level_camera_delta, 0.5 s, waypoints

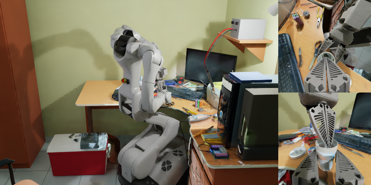R 195 796 2074, -4 34 94, 100 0 4, 77. L 198 752 2070, 15 96 -22, -82 0 -57, 0. Base. Camera 848, 0 34 94, 100 0 0

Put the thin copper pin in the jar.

R500500500500500500460 L498516496505501504500 B500500500
